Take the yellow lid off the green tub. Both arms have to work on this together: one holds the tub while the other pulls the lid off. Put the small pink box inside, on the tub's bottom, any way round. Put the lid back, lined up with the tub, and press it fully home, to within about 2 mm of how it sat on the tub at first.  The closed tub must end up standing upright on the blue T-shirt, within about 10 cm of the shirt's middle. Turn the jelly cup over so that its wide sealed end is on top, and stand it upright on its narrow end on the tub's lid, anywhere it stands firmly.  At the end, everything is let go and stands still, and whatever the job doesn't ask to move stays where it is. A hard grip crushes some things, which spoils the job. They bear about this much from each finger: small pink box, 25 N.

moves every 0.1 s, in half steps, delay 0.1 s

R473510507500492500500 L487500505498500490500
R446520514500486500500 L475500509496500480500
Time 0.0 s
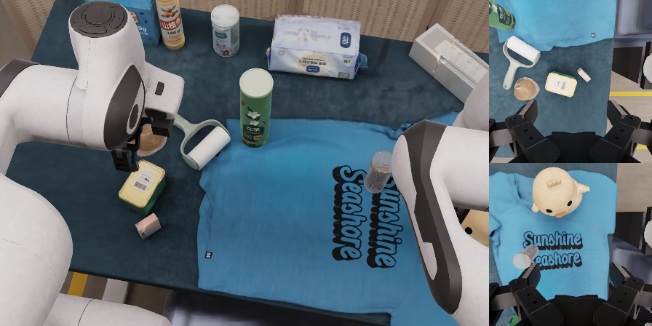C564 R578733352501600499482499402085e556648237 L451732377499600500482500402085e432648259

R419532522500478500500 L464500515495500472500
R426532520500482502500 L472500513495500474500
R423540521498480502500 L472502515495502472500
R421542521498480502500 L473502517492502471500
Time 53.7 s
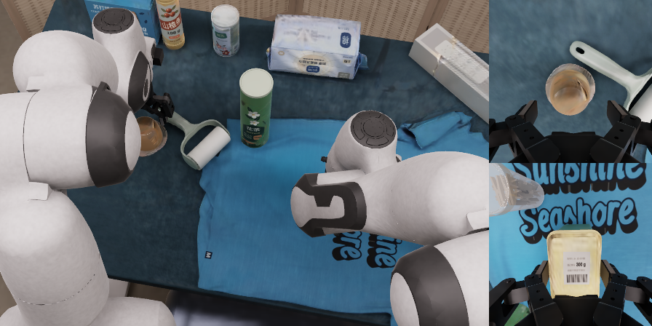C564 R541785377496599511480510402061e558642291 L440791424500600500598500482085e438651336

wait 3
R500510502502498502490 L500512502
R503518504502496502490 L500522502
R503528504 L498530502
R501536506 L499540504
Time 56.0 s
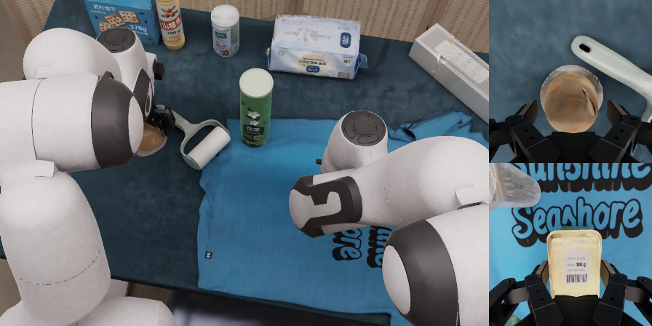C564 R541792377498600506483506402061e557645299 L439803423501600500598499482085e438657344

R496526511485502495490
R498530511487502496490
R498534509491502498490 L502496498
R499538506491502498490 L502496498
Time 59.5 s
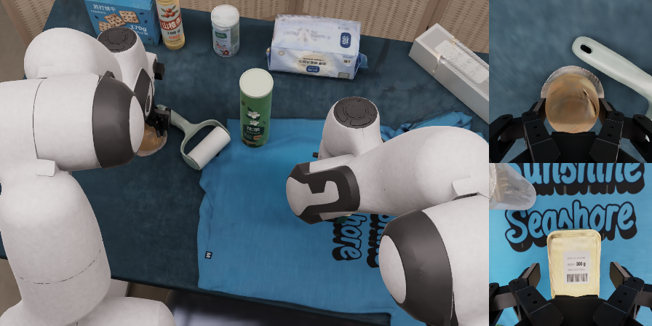C564 R541793377501600498482498402085e557646301 L439803423500600500598500482061e438657344

R498476502 L498464502
R498446502 L498426502
R494422503 L500392502
R490404502 L502364500504500497490
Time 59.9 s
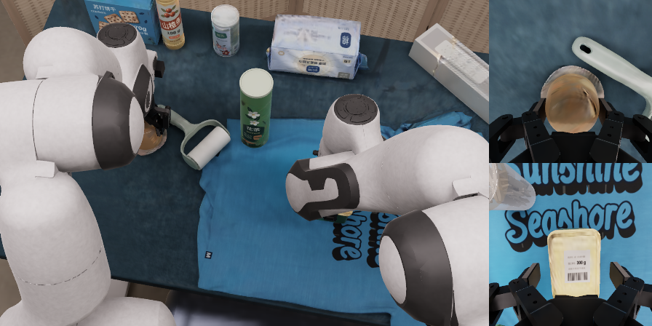C564 R541790378501600497481497402085e557645299 L439799424500600498598500482061e438655341

R481404497505498503500 L512364490502500491490
R475412495505498505500 L522376477501500484490
R470424493505496505500 L540406464498500470490
R468432492503496506500 L552434453496502460490
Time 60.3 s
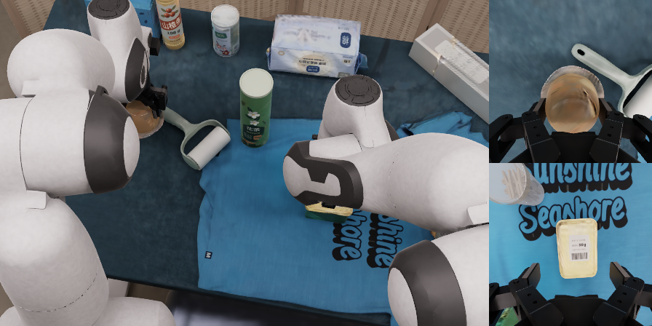C564 R538779379499600498480498402085e558643292 L440783425502600498599497483061e438650333

R466436494503496506500 L561456444495504450490
R467438496503496507500 L562468439494504446490
R467438498503496507500 L564472441495504444490
R467438498503496507500 L565470443495504444490
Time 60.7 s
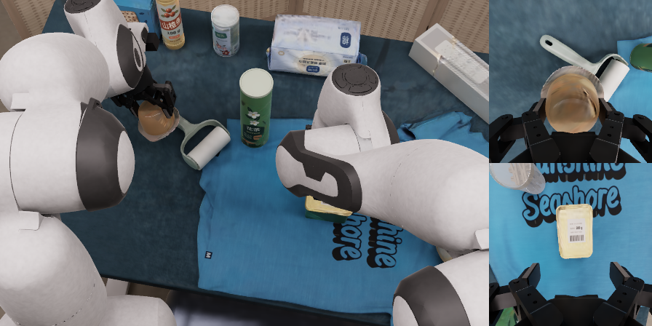C564 R533771380496600499480498402085e558641286 L449777419525597493595474485061e438647327

R467438498503496506500 L567468445498502445490
R467438496503496506500 L567468447498502445490
R465438496503496506500 L568466449500500445490
R467438496503498507500 L566466449499500443490
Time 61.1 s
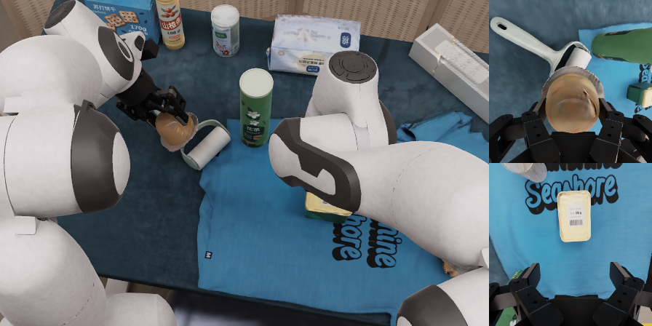C564 R528764381492600500481498402085e558641282 L460774411549586487585449487061e437646326

R467440498503498507500 L564466449499500443490
R469440498503498507500 L564468449499498443490
R469440498503498506500 L564470453499498443490
R467440498503498506500 L565474455499496443490
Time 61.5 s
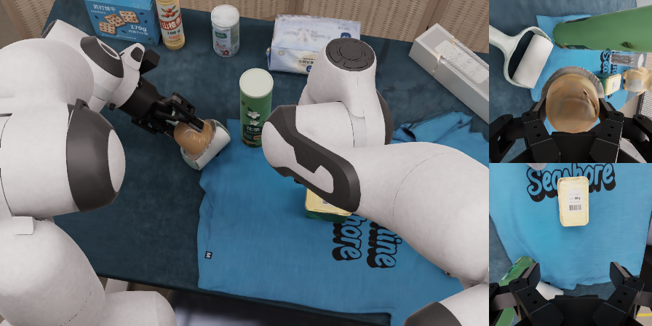C564 R522755382488599501480498402085e558640278 L471769403573566483566425490061e435646326

R467440498505498505500 L565478457499496443490
R467440498505498505500 L566480459497496443490
R461444497503498506500 L564480459497496443490
R457448498 L564480461497494443490
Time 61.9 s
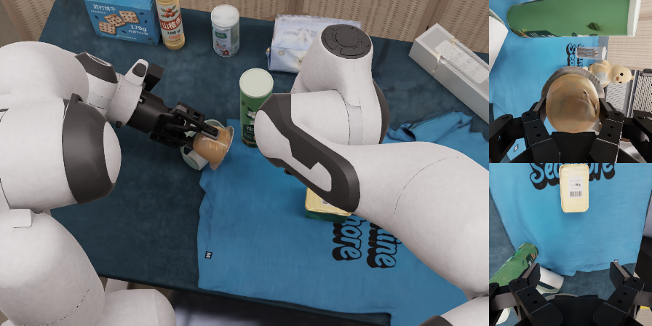C564 R518748383485599502482499402085e558640276 L480766396586547480546412494061e434648328

R447460500503500504500 L560480464498492445490
R443472503 L555482469499492449490
R449482501 L545486477500492457490
R456490502 L536488485502492465490
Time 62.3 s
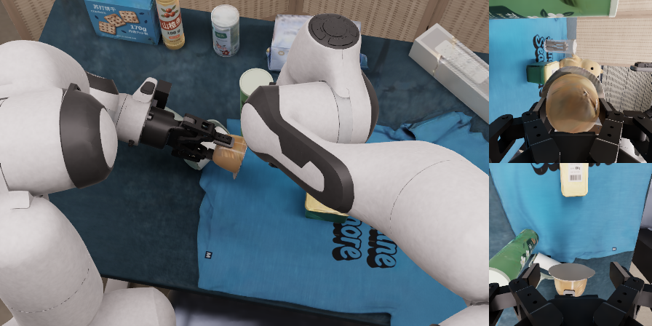C564 R510743383483598503483500402085e558640276 L489763389595523478523403499061e432650334

R462496505 L529490490503490471490
R469500508 L523490494503490475490
R473500509 L520492496504490479490
R477500508 L516492497505490481490
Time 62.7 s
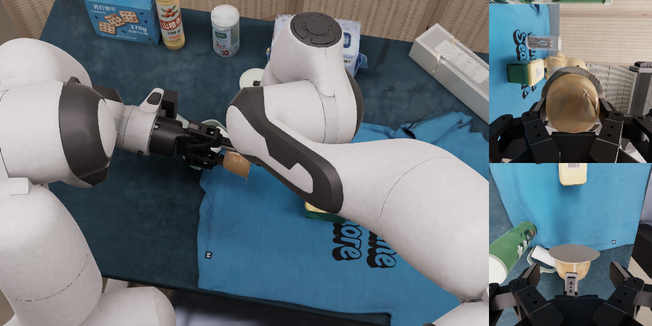C564 R504742384482598503483500402085e557640277 L493762386597510478510401502061e431653338

R479500508 L516492497505490483490
R479500506 L516492497505490483490
R479500506 L516492497505490483490
R485498505 L512494500506490487490
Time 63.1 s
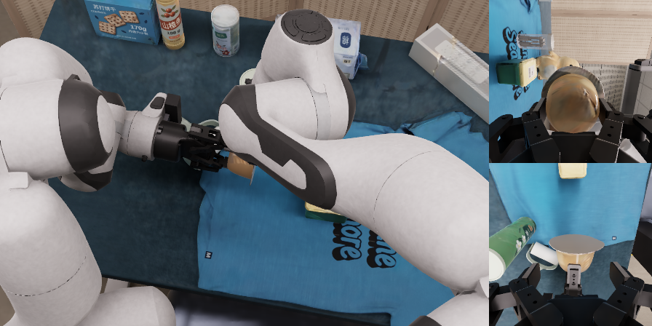C564 R501742384482598503482500402085e556641279 L495761385597504478505400503061e430654340

R491498504 L507496503506490491490
R497498505 L503496506507490493490
L503496506507490493490
L503496506507490493490
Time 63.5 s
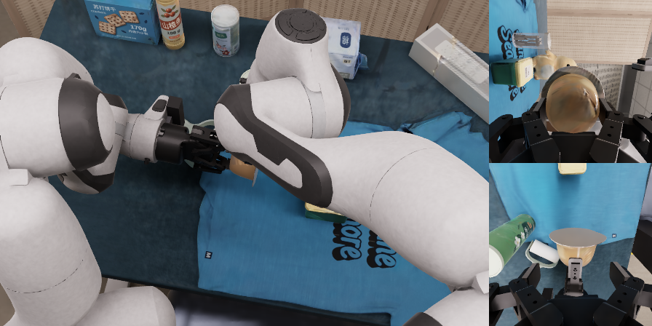C564 R499742385482598503482499402085e556641280 L496761385597502478503400503061e430655341

L503496506505490495490
L503498504505492495490
R504500501 L500500502504494497490
R504500501
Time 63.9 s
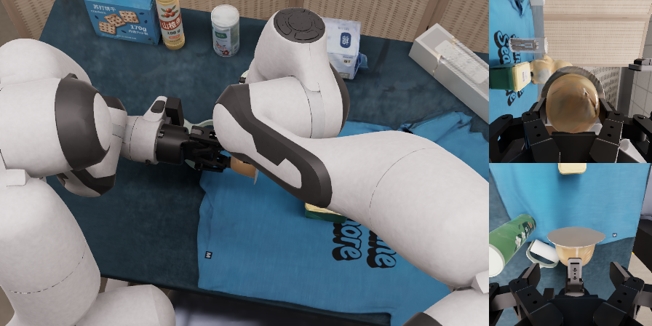C564 R499742385482598503482500402085e556641280 L496760385598500481500400501061e429655341

hold
hold
hold
R498526498
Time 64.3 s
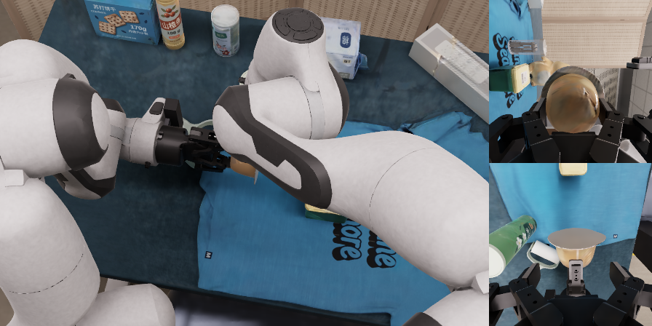C564 R499742385483599503482500402085e555641281 L496760385598499482499400500061e429655341

R496552499
R494572499
R492580500
R494574499
R496550501
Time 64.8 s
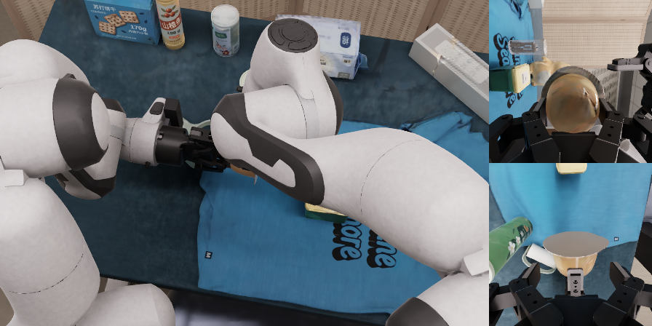C564 R499750385484599501482499402085e554641284 L496760385598499482499400500061e429655341

R496538501
R498530500
R498528498
R498528498
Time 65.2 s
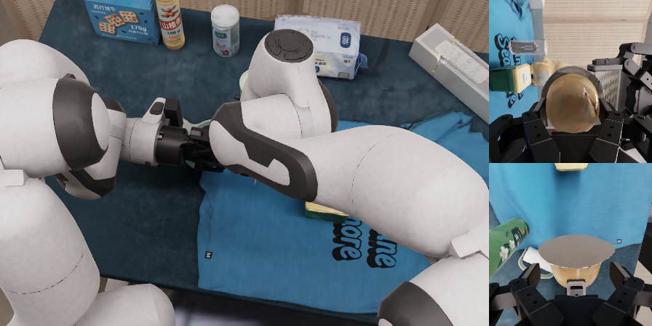C564 R498756385484599501482498402085e553642288 L496761385598499482499400500061e429655341

R500528498
R500526498
R500526498
R500524498
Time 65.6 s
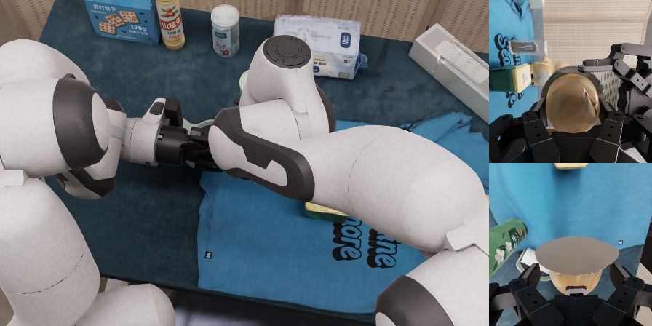C564 R497759385484599501482498402085e553642289 L496761385598500482499400500061e429655341

R500518498
R500512498
R502508500
R502506500
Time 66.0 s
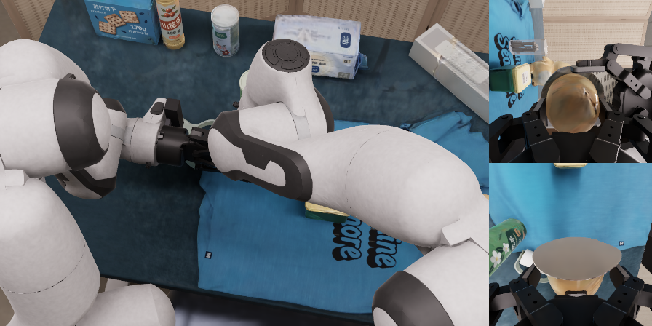C564 R497761385484599501482498402085e552643290 L496761385598500482500400500061e429655341

R504504497
R503504495
R502500498
R502496498
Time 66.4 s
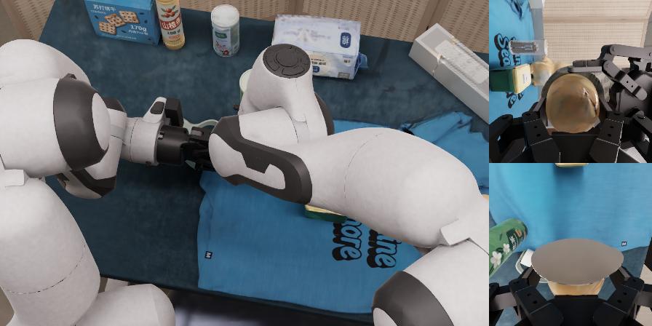C564 R497762385483599503482500402085e552643290 L496761386598500482500400500061e429655341

R502494498
R502494498
R502494498
R502496498
hold
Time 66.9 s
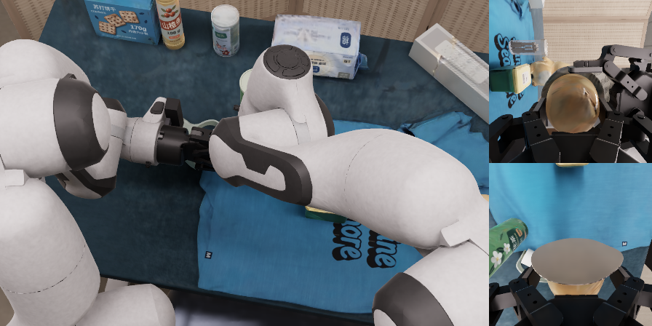C564 R497762385483599504482500402085e552643290 L496761386598500482500400500061e429655341

hold
hold
hold
hold
R500500500498500500460
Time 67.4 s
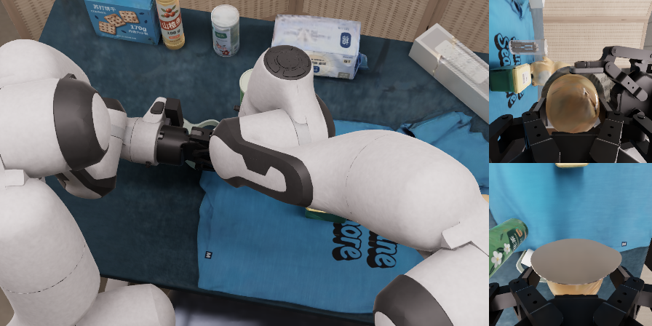C564 R497761385483599504482501402085e553642289 L496761386598500482500400500061e429655341

R500500500498500500460
R500500500498500500460
R500500500498500500460
R500500500498500500460
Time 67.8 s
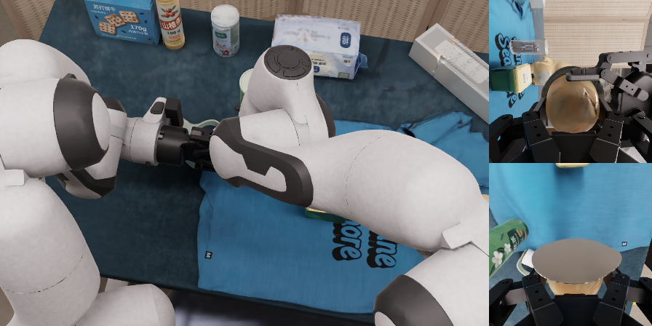C564 R498761385483599504482501402065e553642289 L496761386598500482500400500061e429655341

R500500500498500500460
R500500500498500500460
R500500500
R500500500
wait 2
L498498500500500500515
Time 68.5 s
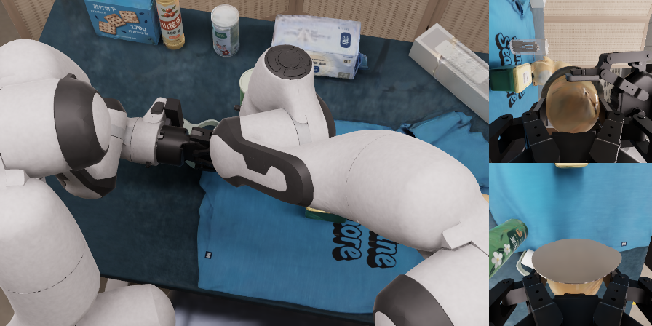C564 R498761385483599504481500402064e553642289 L496761385598500482500400500061e429655341

L498498500500500500515
L498498500500500500515
L498498500500500500510
R497500505
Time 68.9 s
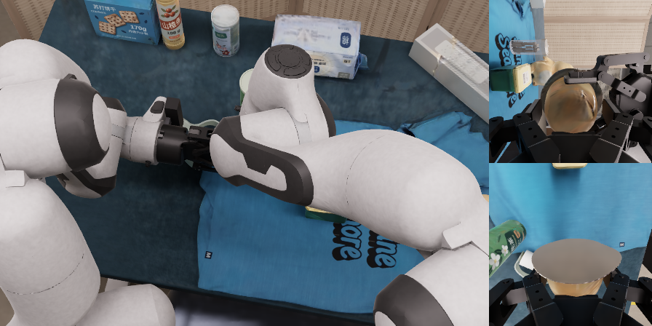C564 R498762384483599502482499402064e553642289 L496760386598500482500400500075e429655340

R497498507
R497498507 L502504498
R497498507 L502504498
R497500507 L502504498
R497500505 L502504498
R499502504 L502504498
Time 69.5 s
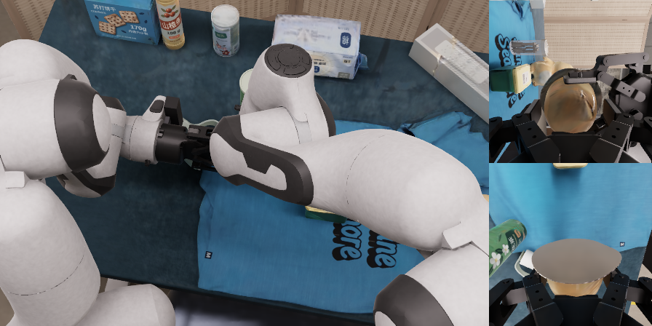C564 R498761384483599502482499402064e553642289 L496760386598500482500400500076e429655340

R498502502 L502504498
L472502501
R500502502 L443500509
L439498510
R510502500 L424486516
R518502497 L418474520
R520502496500500498490 L428472518
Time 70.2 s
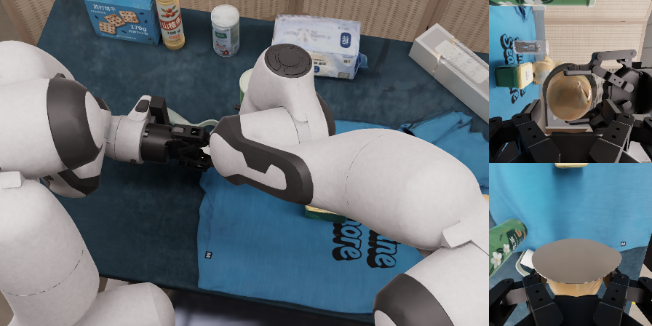C564 R498761385483599503482500402064e553643290 L488759387599500483500400501076e427655340

R529504492499500492490 L426460518
R535506489497500486490 L428448516
R542508486497500482490 L425438514
R548510483495502474490 L423428514
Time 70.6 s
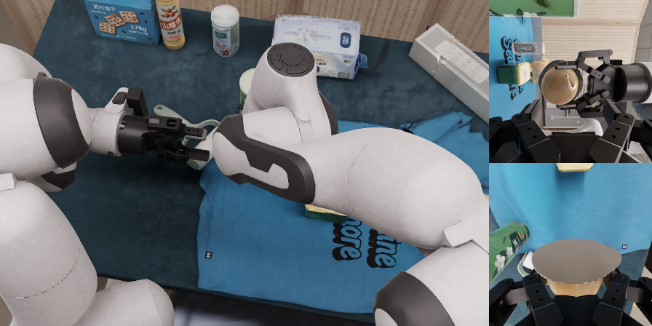C564 R500762385486599503483501401064e553643290 L476753389599498483498400501076e423654337

R550510482492504467490 L421424513
R550510482491504463490 L423424513
R538506487492504471490 L443444509
R533504492494504471490 L443444509
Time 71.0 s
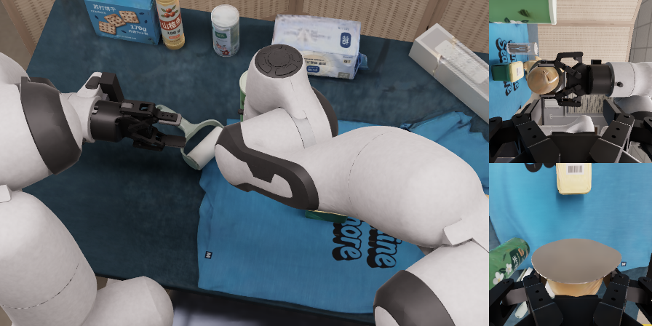C564 R505764384497600501483500401064e553643290 L467745391599498483498400501076e422652333

R531506492494504467490 L440442507
R535506491493504461490 L432434509
R525504493494504469490 L443448509
R526504495494504467490 L441444509
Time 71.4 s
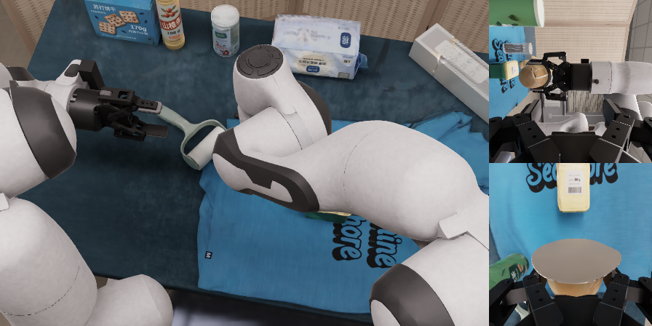C564 R510765383511599498483500401064e552643292 L459737393598498483498400501076e421650330

R530504496493504465490 L439442510
R536504495492504459490 L431434511
R528502497496504466490 L443448509
R532504496495504460490 L460466505
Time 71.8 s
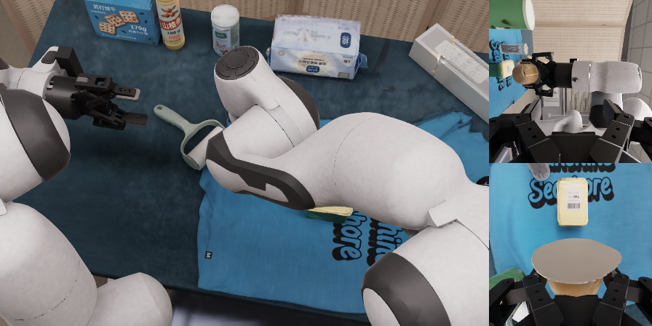C564 R513767382526596495484499401064e550645297 L449728395599498483498400501076e420649328

R542504496495504452490 L480482500
R550506495493504442490 L493492497
R550508497492504438490 L497496496
R551510499492504436490 L495496497
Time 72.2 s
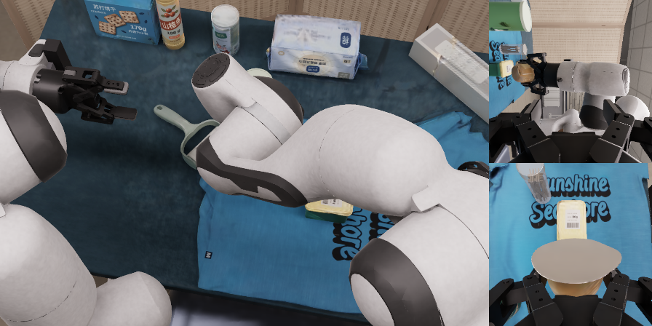C564 R518769380543590491484498401064e547647302 L447726395599499483499400501076e420649327

R551508501494504436490 L496496499
R552506504496504436490 L496494499
R554504506496504434490 L498494500
R554502506496504434490 L498496500
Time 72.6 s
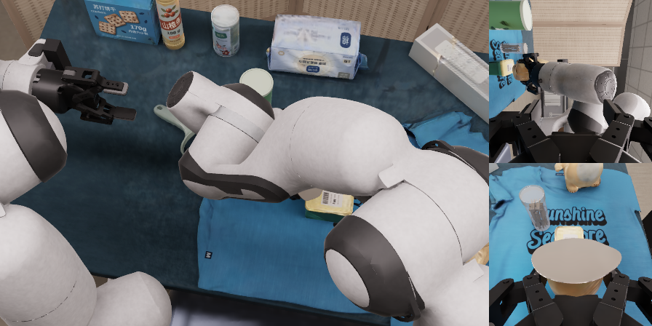C564 R526772378569571486484497401064e541654312 L447726395598500482500400501076e420649327

R554500508496504434490
R552500508498502433490
R551498511498502433490
R549498509498500435490
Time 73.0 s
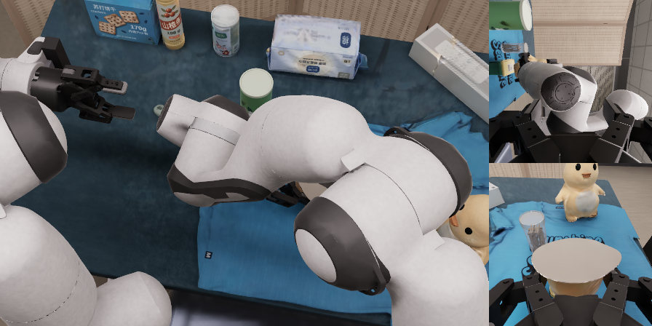C564 R533775376586548483482496402064e534663320 L447725395598500482500400500076e420649326

R547498510498500437490
R543504510500500447490
R537506511504500457490
R527500513506500468490
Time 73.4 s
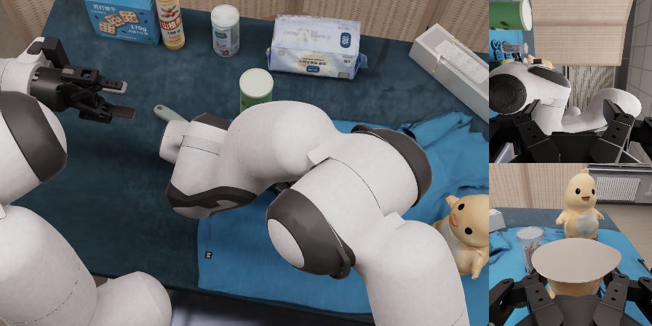C564 R539779376594529481482495402064e528671326 L447725395598500482500400500076e420649326

R519496515508500476490
R513490514507500482490
R509488515507498484490
R508484513508498486490
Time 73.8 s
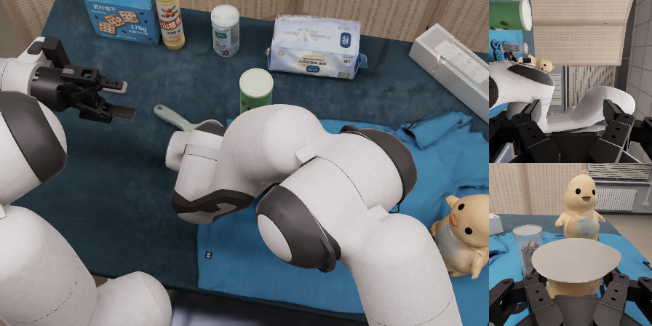C564 R541783375595522480481495402064e525677329 L447725395598500482500400500076e420649326

R508488513508498486490
R508494513508498488490
R508500513508498488490
R508502513508498488490
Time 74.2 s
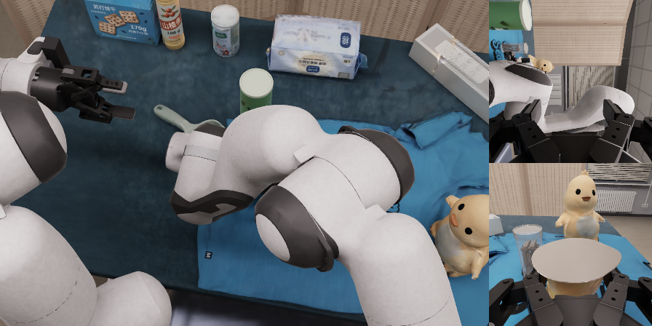C564 R541784376596521480481496402064e525678330 L447725395598500482500400500076e420649326

R508502513508498488490
R508500513508498490490
R510500512508498490490
R510500512509498492490
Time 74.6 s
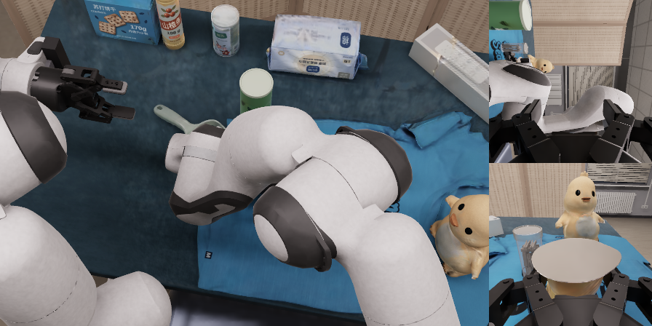C564 R541784376596520480481496402064e524679330 L447725395598500482500400500076e420649326

R510500512509498492490
R510500512509498492490
R510500512507498493490
R510500512507498493490
R507500507507498493490
R505500503507498493490
R505500503507498493521
R505500503507498493521
R505500503507498493521
R505500505509498492513
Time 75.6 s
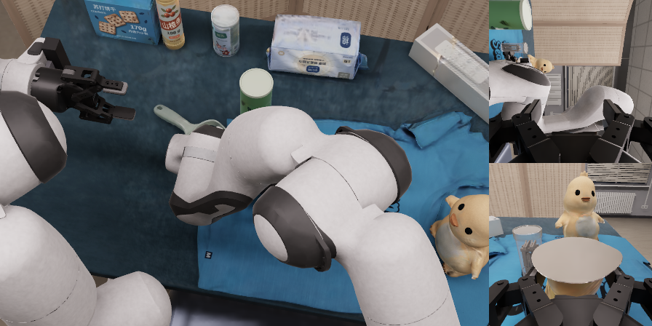C564 R541784375596520480481496402076e524679330 L447726395598500482500400501076e420649326

R503494507507496493500
R501490508505498495500
R499488506
R501488504
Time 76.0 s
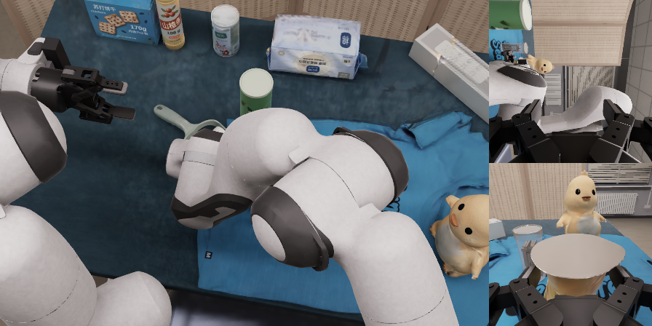C564 R542785376597518482482500402085e524680331 L447726395598500482500400501076e420649326

R500490502
R502492500
R502496498
hold
